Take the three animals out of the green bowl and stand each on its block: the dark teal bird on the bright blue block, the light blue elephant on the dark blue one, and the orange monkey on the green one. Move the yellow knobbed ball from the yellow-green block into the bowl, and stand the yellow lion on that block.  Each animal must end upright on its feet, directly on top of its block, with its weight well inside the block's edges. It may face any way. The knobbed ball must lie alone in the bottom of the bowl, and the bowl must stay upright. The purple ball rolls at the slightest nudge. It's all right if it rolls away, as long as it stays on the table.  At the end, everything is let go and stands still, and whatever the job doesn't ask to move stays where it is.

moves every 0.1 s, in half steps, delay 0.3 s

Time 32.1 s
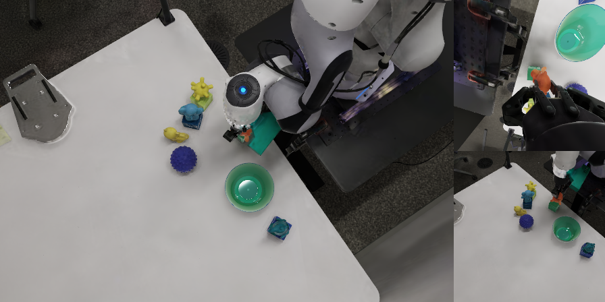C578 R506764328504600505438506422035e560604355

R505498512
R505494512
R505494512
R505494512
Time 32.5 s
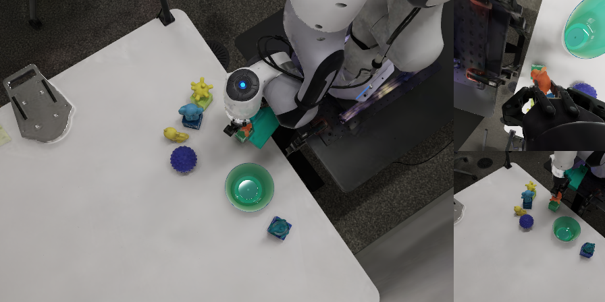C578 R506767331504600505438507422035e557605354

R505492510
R506492506
R504492502
R504492498
R504492496
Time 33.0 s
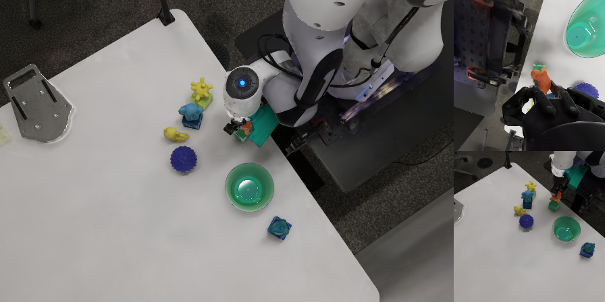C578 R506767333505600505439507421035e556605355

R502494496
hold
hold
hold
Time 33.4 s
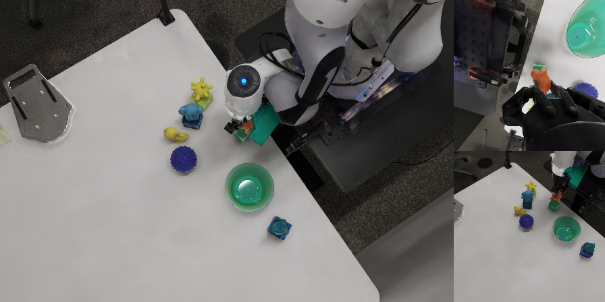C578 R507767333504600505439507421035e557605355

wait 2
R502514500504502498490
R502526500
R502538500506502496490
R500550498508502497490
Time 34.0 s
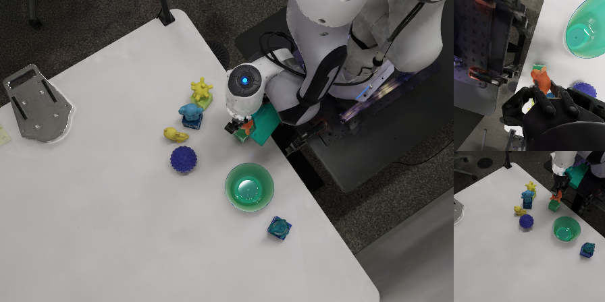C578 R507766333504600505439506421034e558605355

R494552496506504496490
R488550493
R486544493
R486538493
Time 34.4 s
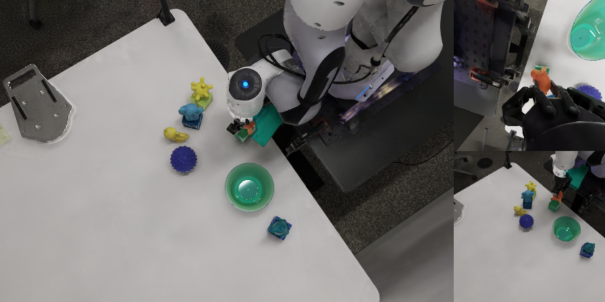C578 R508769333505600507440509421034e556606354

R486530493
R486524493
R488520493
R488516493
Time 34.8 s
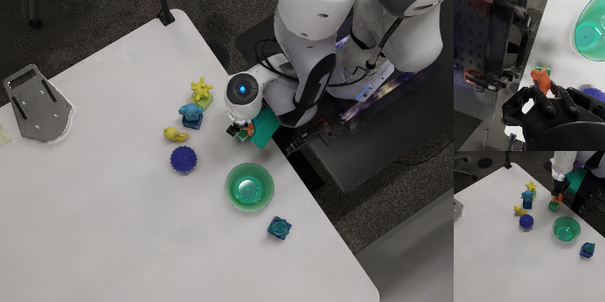C578 R509773333507599508439510421034e551608352

R488516493
R488514493
R490514495
R494512498
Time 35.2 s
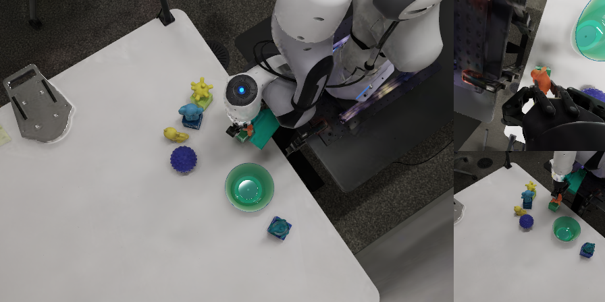C578 R508774333507599508439510421034e549609351

R496506500500500500524
R498500500500500500524
R500496500500500502524
R500496500500500502518
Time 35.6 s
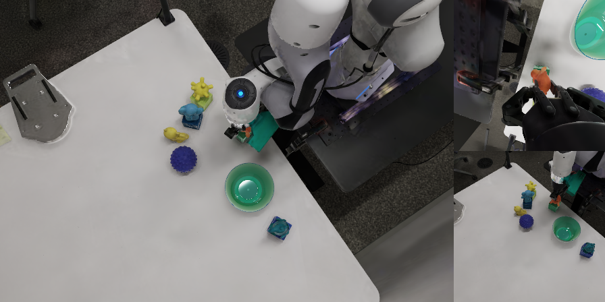C578 R507776332506599509438511422034e548610349

R502482500500500500509
R504470500
R500446504500496500500
R495422510
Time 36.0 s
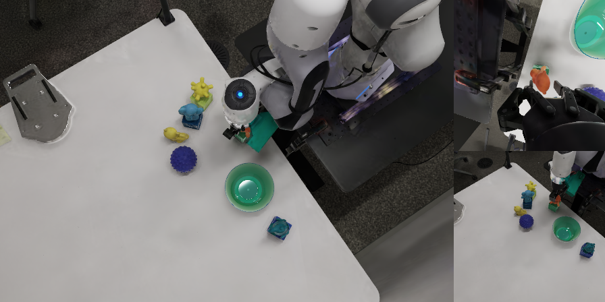C578 R506776332506599509438510422058e548610349

R476418532498476498500
R460422554496458498500
R441440580492438497529
R431458598492424497529
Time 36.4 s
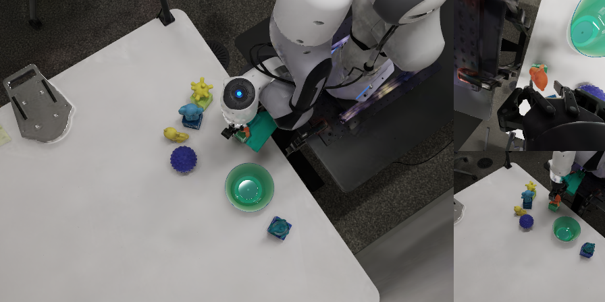C578 R505772332505599509439510421059e550609351

R425476603490416495527
R423486601490412495517
R424496591490414497509
R424506583490414497500
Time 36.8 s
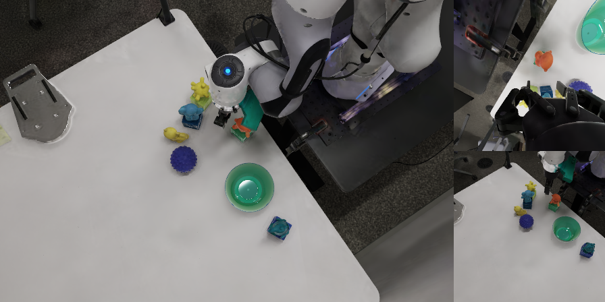C578 R495765342501600507465507407074e554606357

R436514564490426497500
R442516552490436497500
R458514533492452497500
R468512522494466498500
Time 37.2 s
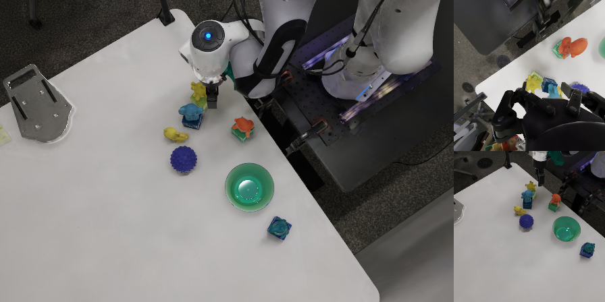C578 R484764355500600505502505400087e551607362

R484506507494480498500
R492500499494488498500
R498496496494492498500
R502494496496494498500
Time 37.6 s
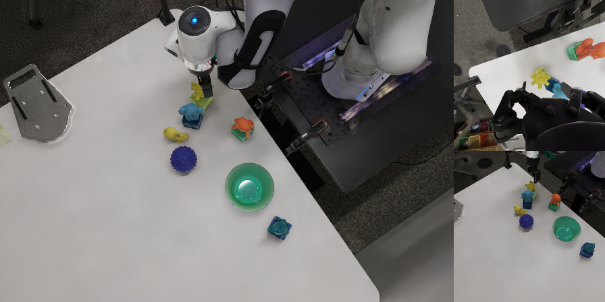C578 R476766364500600502528502404087e545610366

R504494498496496498500
R504494498496496498500
R504494498
R504494500
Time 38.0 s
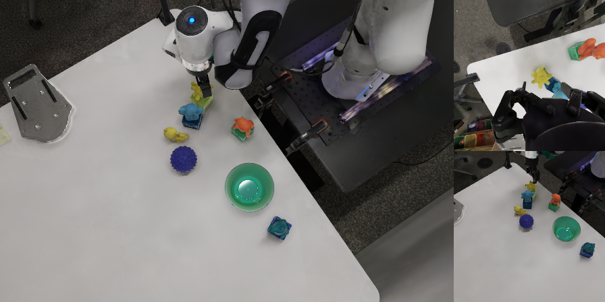C578 R475767364500600502531502405087e543610366

R504494500
R502494500
R502494500
R502494500
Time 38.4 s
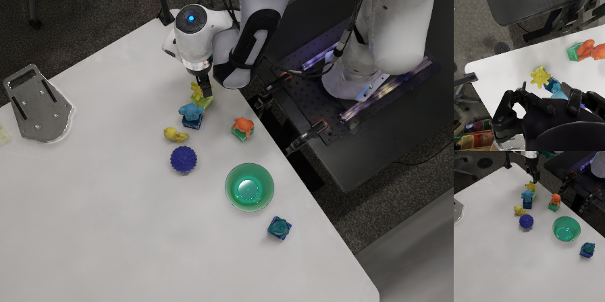C578 R475767363500600500532500405087e543610367

R502494500
R502496500
hold
hold
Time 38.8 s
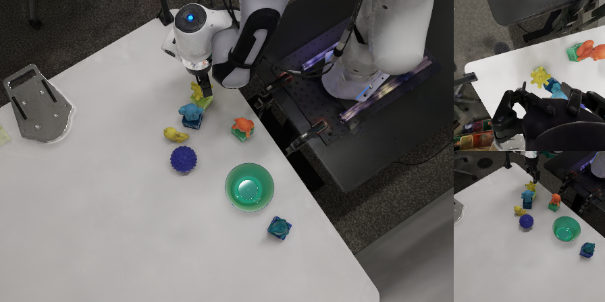C578 R475767363501600500533500406087e543610367

R504500500
R504502500
R504500500
hold
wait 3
